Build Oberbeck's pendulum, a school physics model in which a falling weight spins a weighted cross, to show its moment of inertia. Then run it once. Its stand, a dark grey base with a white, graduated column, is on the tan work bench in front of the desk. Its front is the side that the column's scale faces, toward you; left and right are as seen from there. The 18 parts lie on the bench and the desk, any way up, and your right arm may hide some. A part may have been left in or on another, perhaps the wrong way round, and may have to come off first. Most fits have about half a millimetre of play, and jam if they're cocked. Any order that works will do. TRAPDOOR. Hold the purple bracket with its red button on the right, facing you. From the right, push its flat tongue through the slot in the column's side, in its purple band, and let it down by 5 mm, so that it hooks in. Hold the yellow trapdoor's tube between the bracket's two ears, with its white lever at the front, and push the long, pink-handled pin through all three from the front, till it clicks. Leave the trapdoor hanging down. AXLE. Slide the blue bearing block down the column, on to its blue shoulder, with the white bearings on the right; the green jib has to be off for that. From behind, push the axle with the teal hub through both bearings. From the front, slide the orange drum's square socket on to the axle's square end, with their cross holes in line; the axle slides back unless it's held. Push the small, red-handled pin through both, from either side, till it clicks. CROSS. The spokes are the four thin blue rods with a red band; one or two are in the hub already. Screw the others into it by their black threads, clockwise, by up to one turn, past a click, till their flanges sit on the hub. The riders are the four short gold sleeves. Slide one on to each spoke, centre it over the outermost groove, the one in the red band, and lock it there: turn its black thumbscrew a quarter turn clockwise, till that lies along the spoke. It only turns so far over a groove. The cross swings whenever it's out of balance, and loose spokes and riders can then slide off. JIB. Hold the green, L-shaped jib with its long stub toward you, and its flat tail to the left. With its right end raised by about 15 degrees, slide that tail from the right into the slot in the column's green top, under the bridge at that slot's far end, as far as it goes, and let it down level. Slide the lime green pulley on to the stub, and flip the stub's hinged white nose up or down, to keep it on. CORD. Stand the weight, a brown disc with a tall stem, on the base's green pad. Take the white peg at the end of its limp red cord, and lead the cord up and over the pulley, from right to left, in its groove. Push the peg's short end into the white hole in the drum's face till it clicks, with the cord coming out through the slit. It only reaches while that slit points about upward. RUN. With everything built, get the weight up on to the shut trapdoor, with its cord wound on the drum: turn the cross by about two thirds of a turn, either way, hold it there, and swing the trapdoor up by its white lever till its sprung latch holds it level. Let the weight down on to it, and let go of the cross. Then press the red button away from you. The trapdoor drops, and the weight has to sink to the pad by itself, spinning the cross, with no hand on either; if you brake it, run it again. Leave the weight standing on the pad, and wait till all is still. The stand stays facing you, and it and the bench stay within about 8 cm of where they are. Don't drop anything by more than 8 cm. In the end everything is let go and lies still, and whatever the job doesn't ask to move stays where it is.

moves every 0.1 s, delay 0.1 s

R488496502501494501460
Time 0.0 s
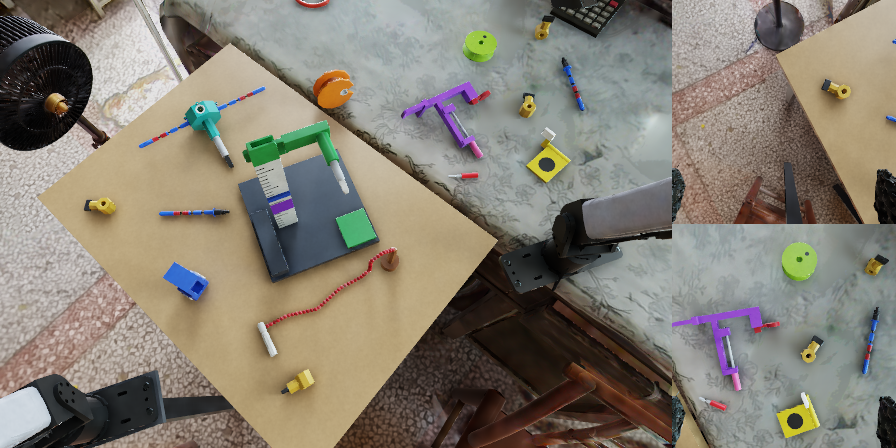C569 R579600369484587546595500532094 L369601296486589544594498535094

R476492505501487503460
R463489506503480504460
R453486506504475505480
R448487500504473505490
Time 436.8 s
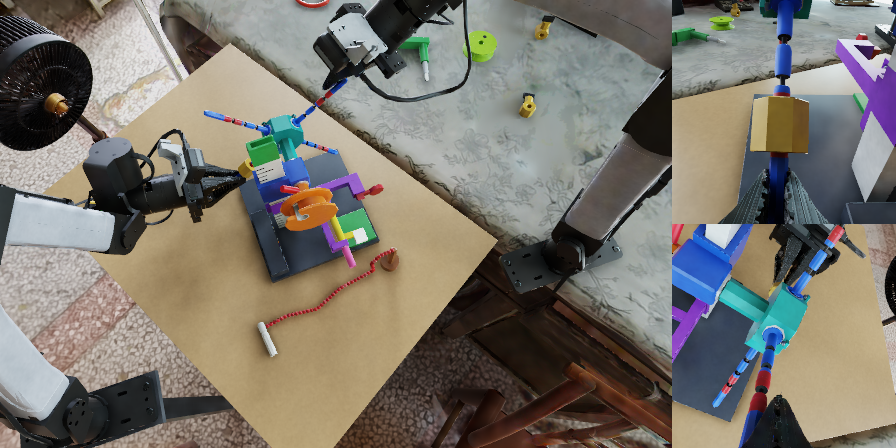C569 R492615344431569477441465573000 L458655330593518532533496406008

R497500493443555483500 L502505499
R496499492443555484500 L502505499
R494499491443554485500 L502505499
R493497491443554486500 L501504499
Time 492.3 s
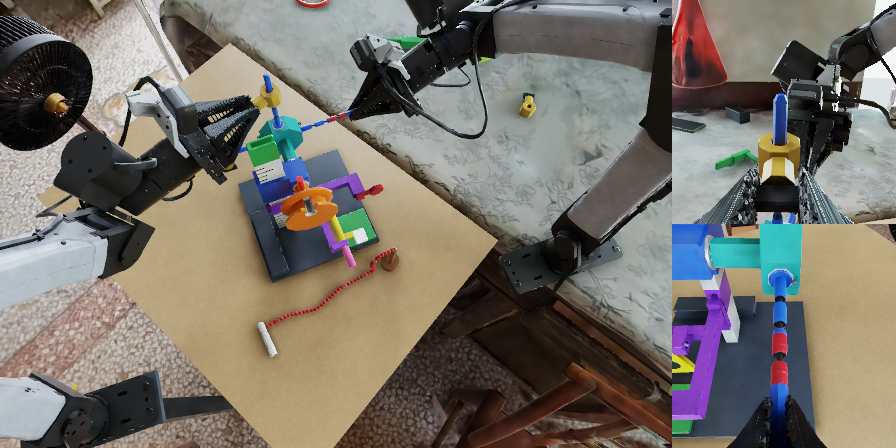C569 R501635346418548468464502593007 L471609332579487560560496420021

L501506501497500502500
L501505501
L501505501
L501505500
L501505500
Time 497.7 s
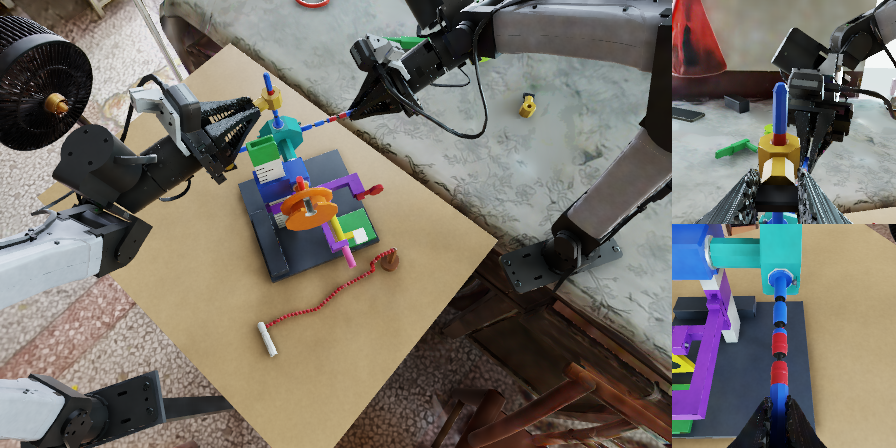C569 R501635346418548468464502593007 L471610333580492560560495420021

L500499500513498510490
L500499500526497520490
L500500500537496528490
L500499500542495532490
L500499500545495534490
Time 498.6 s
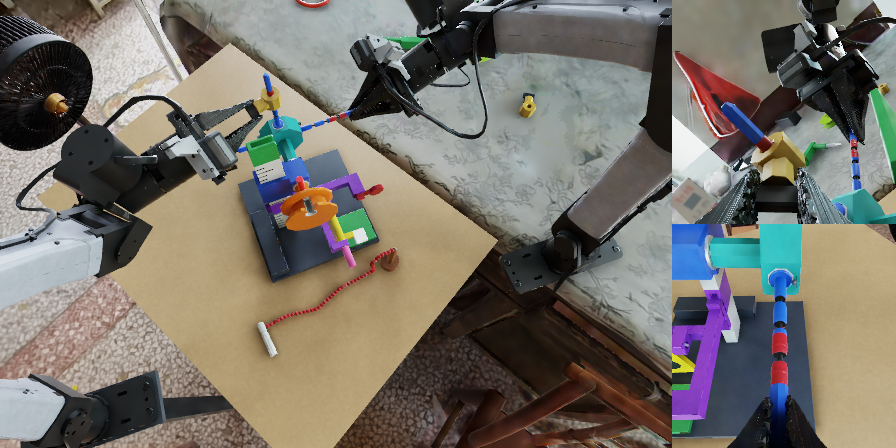C569 R501635346418548468464502593007 L472611331582494557542575448021

L497498503550492536490
L497497503550491536490
L496497504551491536490
L500500500500500500490
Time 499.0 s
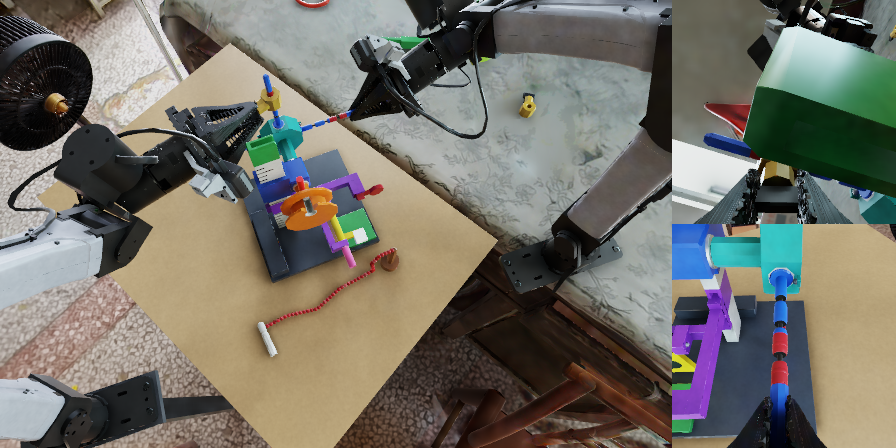C569 R501635346418548468465502593007 L472612331583496556514598488021

L500500500500500500490
L500499499496500497490
hold
hold
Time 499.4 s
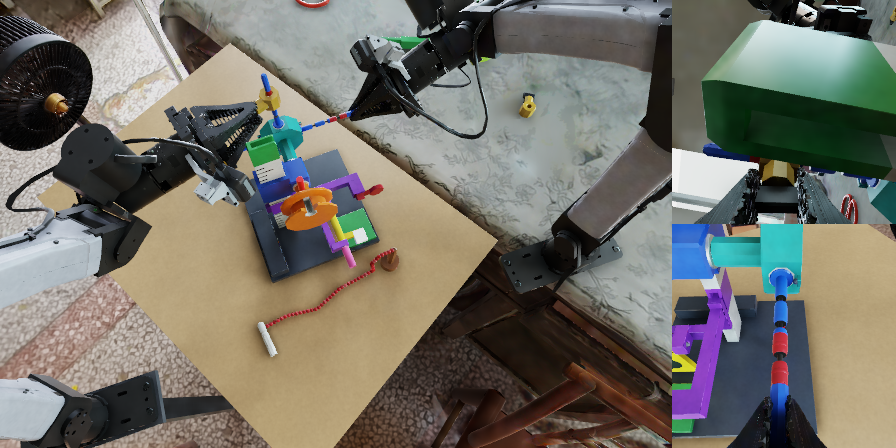C569 R501635346418548468465503593007 L472612331583496556514598488021

L499500501483500488490
L499499501466502476490
L499500501450503466490
L500500500441504460490
L500501500437505457490
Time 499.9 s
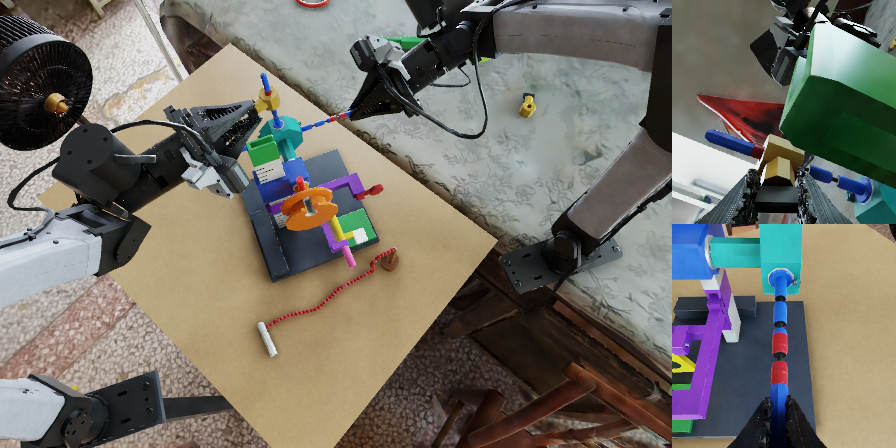C569 R501635346418548468464502593007 L472611331582494556535583457021

L500502500435505456490
L500503500434505456490
L500503500433505456490
L500504500450504468490
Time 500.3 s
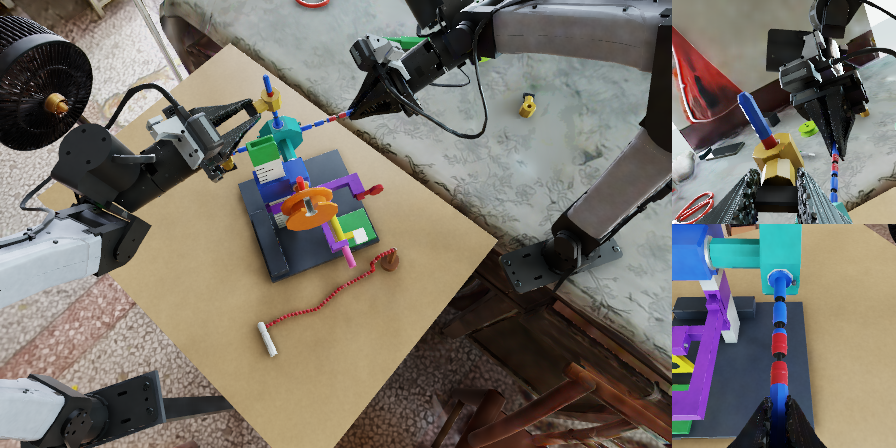C569 R501635346418547468464502593007 L471610332582492557557526422021

L501504499467503479490
L501504498481502489490
L502504498488502494490
L502504498492502497490
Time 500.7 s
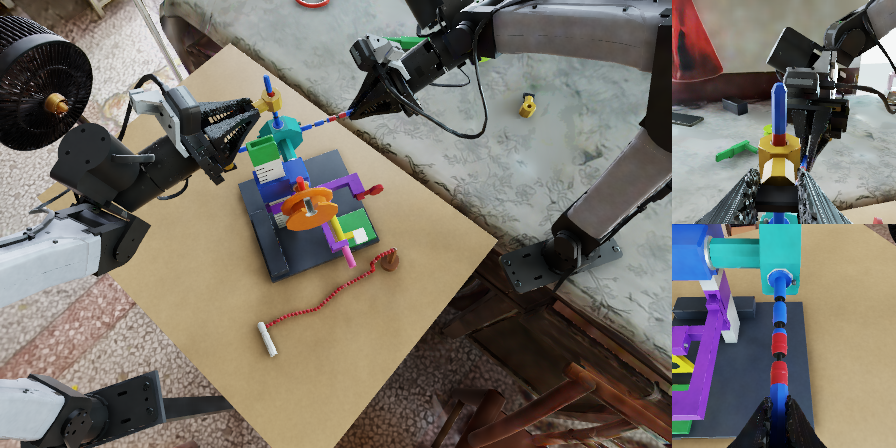C569 R501635346418547468464502593007 L471610332581492558558498418021

L502504498494501498490
L502504498496501499490
L502504498
L502504498
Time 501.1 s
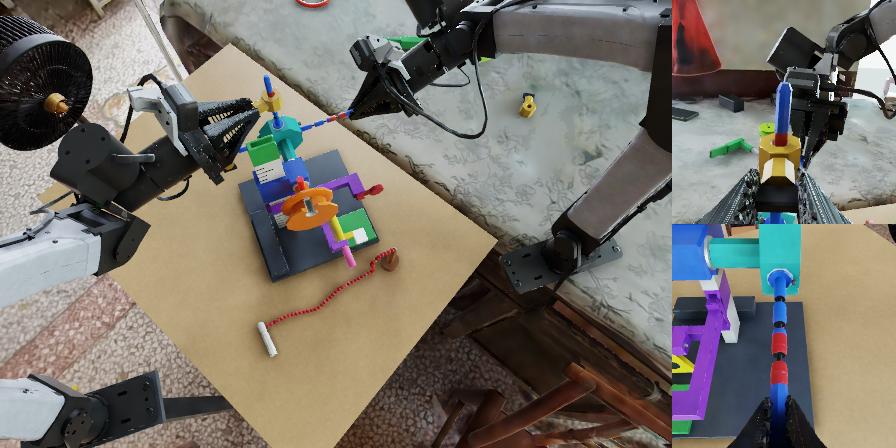C569 R501635346418548468464502593007 L471610332581492558558494419021

L502503498
L502503498
L502503498
L502503498
L502503498
L502503498
L502503498
L502503498
L502503498
L501503498
L501503498
L501503498
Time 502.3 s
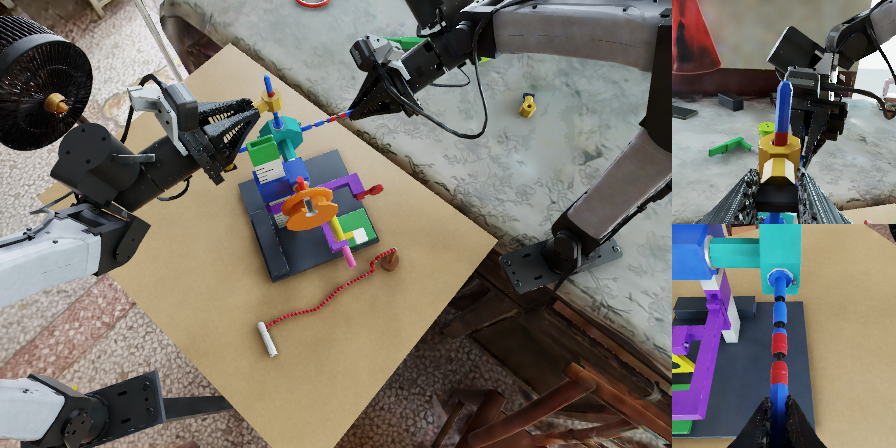C569 R501635346418548468464502593007 L471611332581493558558492419021

hold
L500497498
L500497498
L500497499
L499499500505500499490
L498501502508499498490
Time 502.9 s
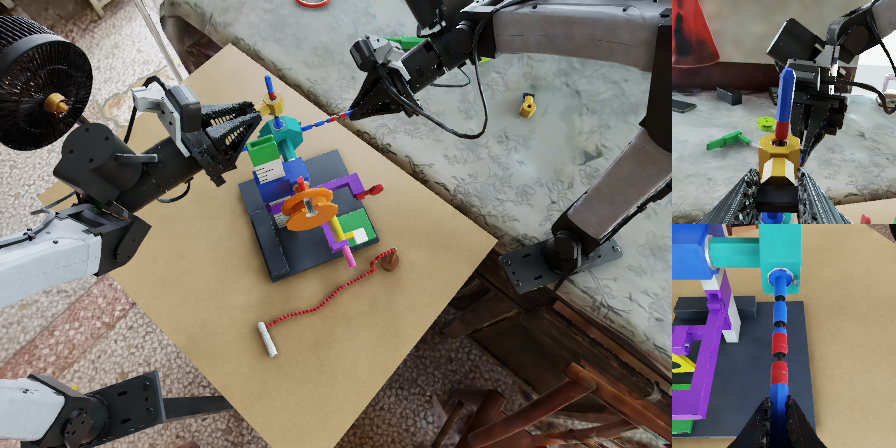C569 R501635346418548468464502593007 L471612332581494558557492419021

L498499502507499498490
L499497503506499499490
L498495503504499500490
L499493503504499500490
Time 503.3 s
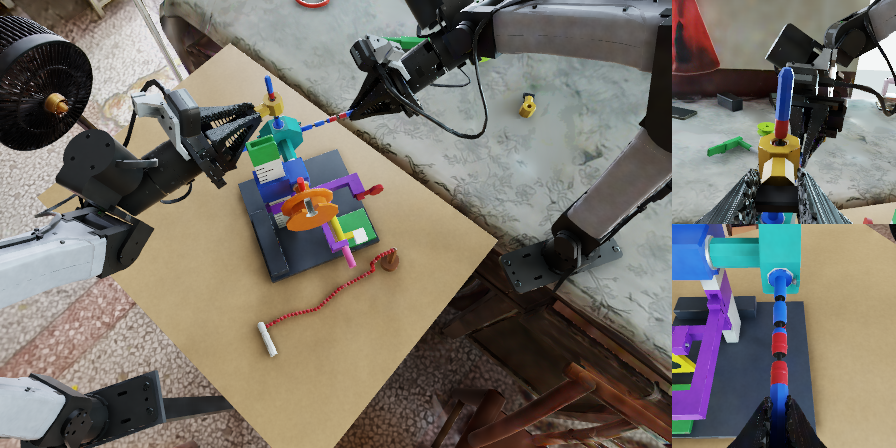C569 R501635346418548468464502593007 L471612332581491558557493418021

L499492503504499500490
L498490503504499500490
L499490503504499500490
L498491503504499500490
L498491503504499500490
L498490503504499500490
L498491503504499500490
L498491503504499500490
L499491503504499500490
L499491503503499499490
L499491503503499499490
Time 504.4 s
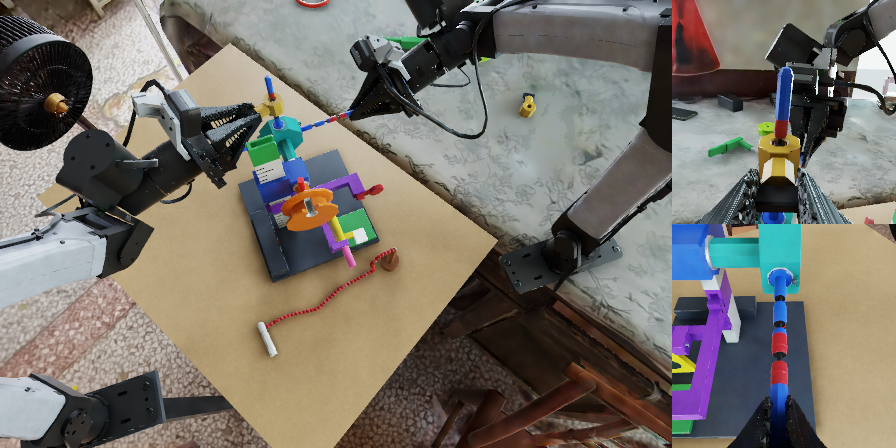C569 R501635346418548468464502593007 L471612332581491558557494418021

L499491503
L499491503
L498492503
L498493502
L498494502
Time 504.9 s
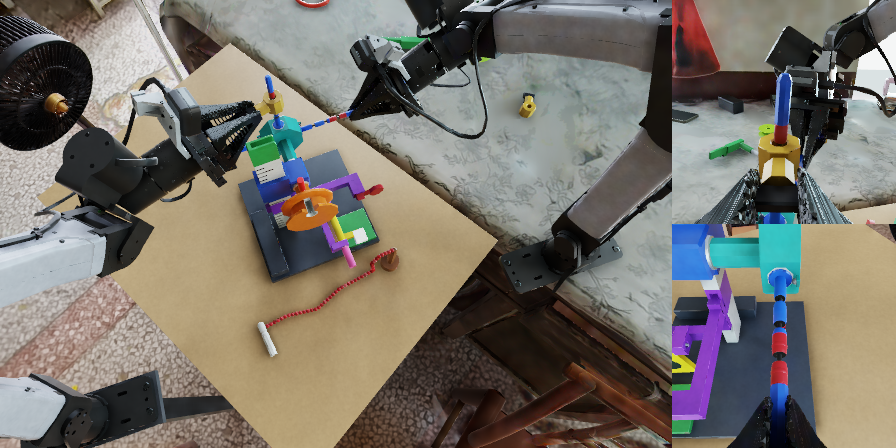C569 R501635346418548468464502593007 L471611332581491558557495418021

L498494502
L498495502
L498496501
L498496501
L498496501
L498496501
L498496501
L499497501
L499497500
L499497500
L499497500
L500497500
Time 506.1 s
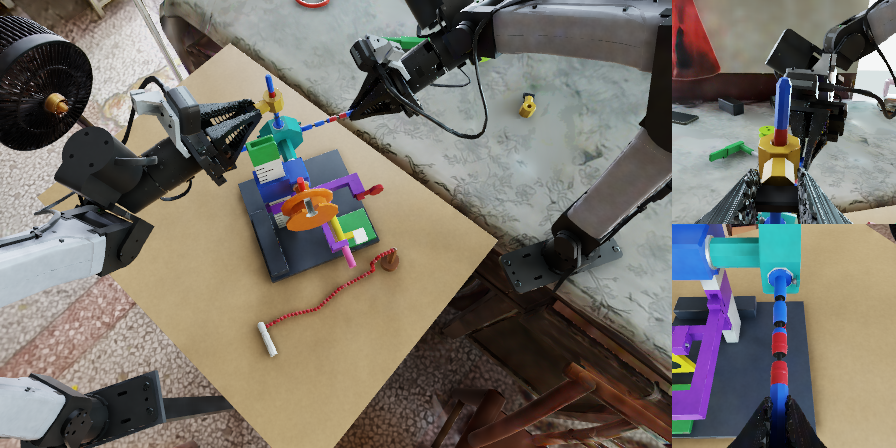C569 R501635346418548468464502593007 L471610332581490558557495418021

L500498500
hold
hold
hold
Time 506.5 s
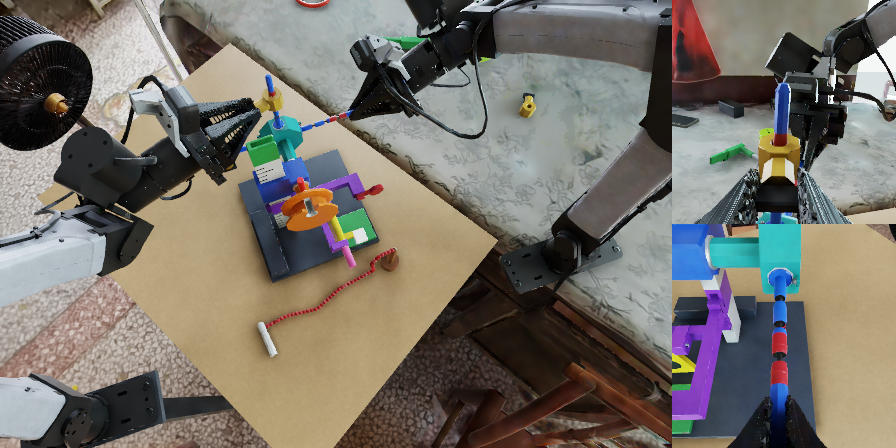C569 R501635346418548468464502593007 L471610332581489557557496418021

hold
L499501501500499499490
L498502501501499499490
L498501501
L499502501
L500506500
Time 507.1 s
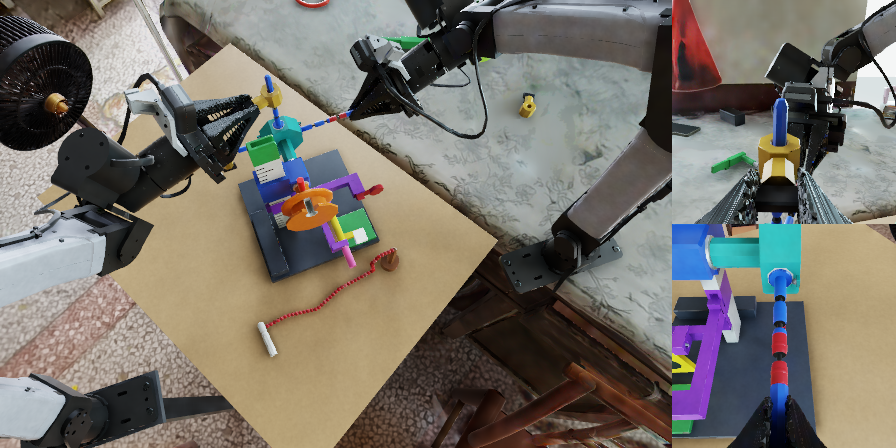C569 R501635346418548468464502593007 L471607332581486557557498418021

L500508501
L500508501
L500508501
L501508500
L500508501
L500508501
L500508501
L501507500
L500507500
L500507501
L500507501
L500507501
L500507501
L500507501
L500506500
L500506500
L500506500
L500505500
L500505500
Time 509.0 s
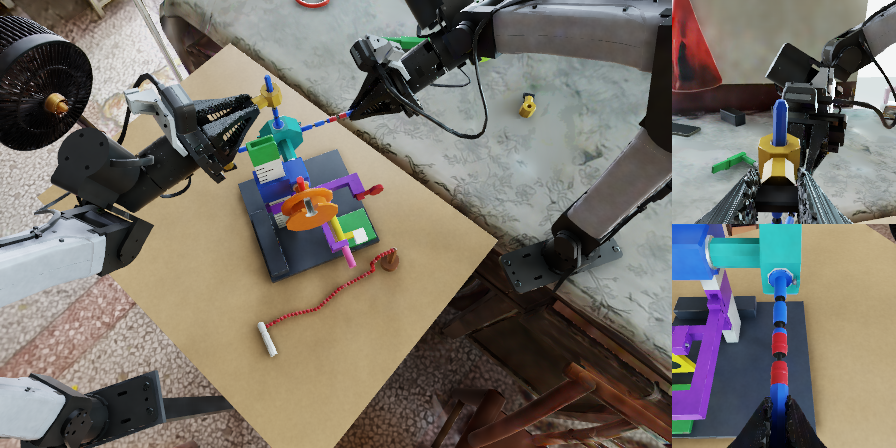C569 R501635346418548468464502593007 L471608332581487557558497418021

L500504500
L500503500
L500503499
L501503499
L500503499
L500502500
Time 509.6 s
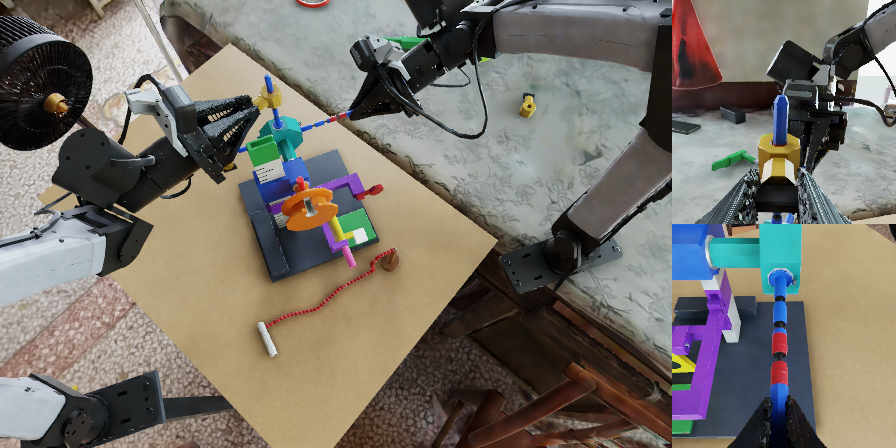C569 R501635346418548468464502593007 L471609332581488558558497418021

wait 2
L500497500
L500497500
L500497500514498508490
L500497500528496518490
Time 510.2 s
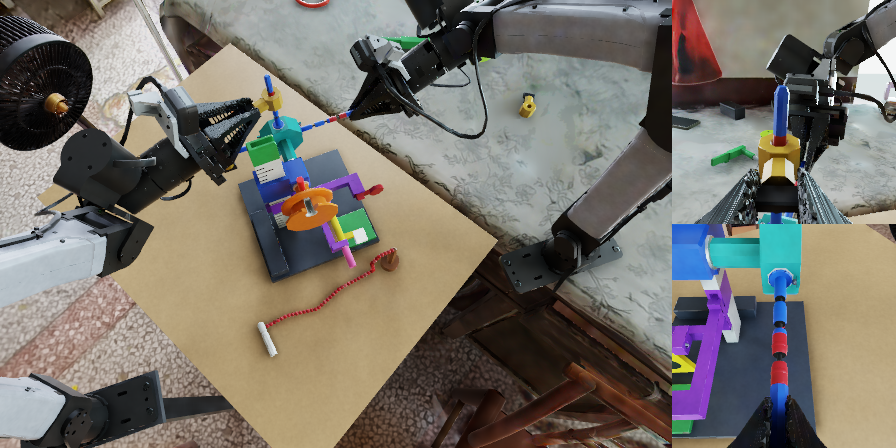C569 R501635346418548468464502593007 L471610332581489558558498418021

L500497500539494526490
L500496500546493531490
L500495499549493533490
L500495500550492534490
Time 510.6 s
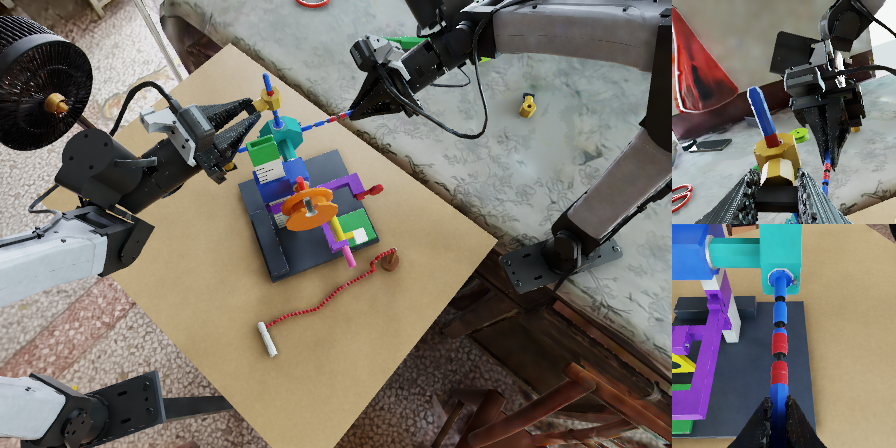C569 R501635346418548468464502593007 L471610332581490557556541428021

L499495500551492534490
L499495501552492535490
L498494502553491535490
L498493502554490535490
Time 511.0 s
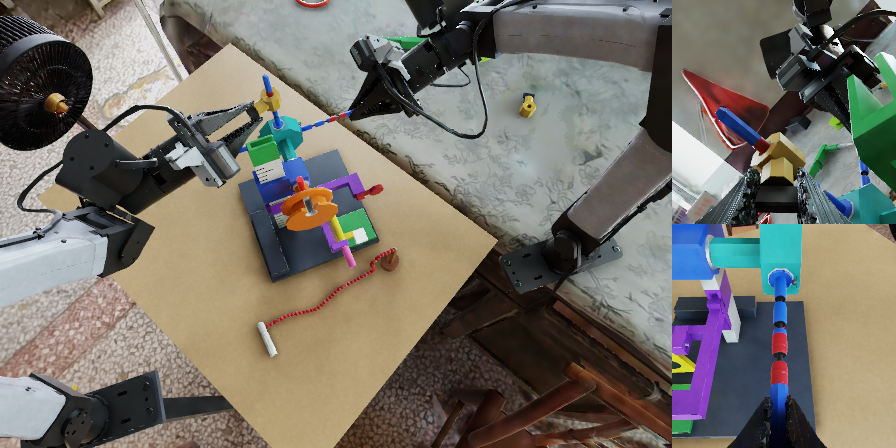C569 R501635346418548468464502593007 L472611331583491556538582456021

L498493503555490535490
L500500500500500500490
L500500500500500500490
L500499499496500497490
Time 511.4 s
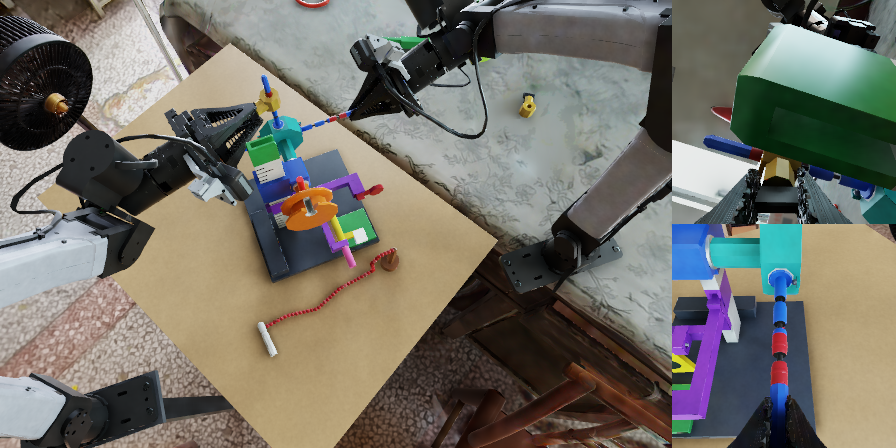C569 R501635346418548468464502593007 L472612331583492556526594476021

L499499499
L498499498
L499499498
L498499498486502491490
L499499499471504480490
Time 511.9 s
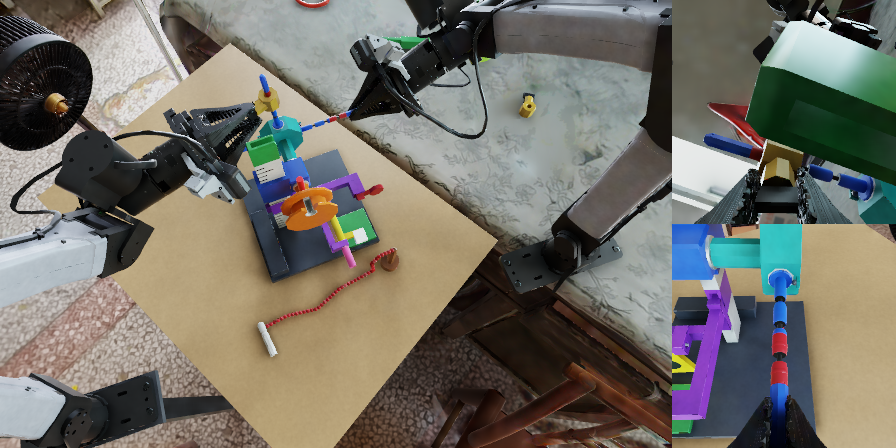C569 R501635346418548468464502593007 L471612331583491556527593474021

L499499498458505471490
L500499498450506467490
L499500498446507465490
L499501499444508463490
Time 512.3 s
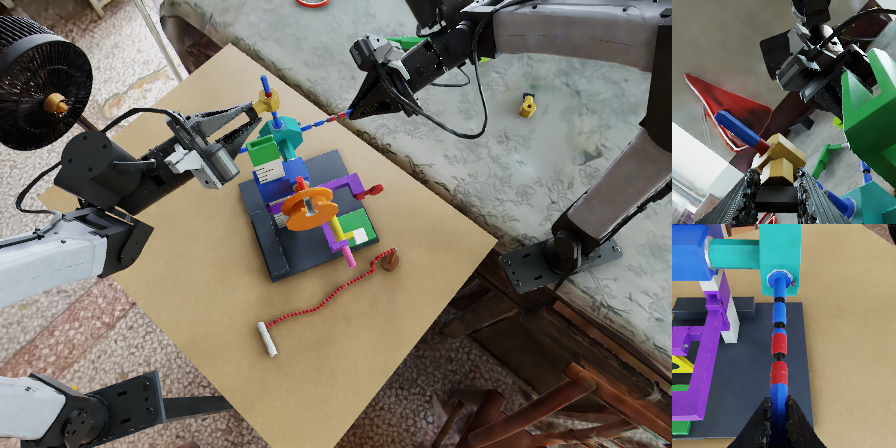C569 R501635346418547468464501593007 L471611331582490556546570445021

L499502499443508463490
L500502497443509463490
L501502497458507473490
L502502496473505483490
